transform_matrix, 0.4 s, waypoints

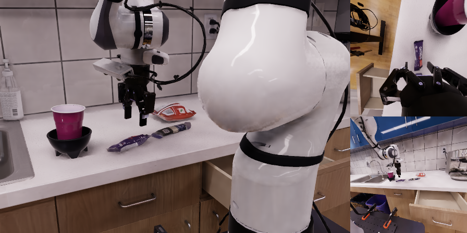R 560 -6 277, 7 3 -100, 95 29 8, 67. Camera -309 310 568, 85 -44 -29, -46 -89 0
matrix: -0.291 0.954 0.074 0.560 0.957 0.289 0.032 -0.006 0.009 0.080 -0.997 0.277; gripper: 0.067

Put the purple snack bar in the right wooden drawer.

matrix: -0.298 0.955 -0.007 0.581 0.955 0.298 0.003 0.006 0.005 -0.006 -1.000 0.266; gripper: 0.068
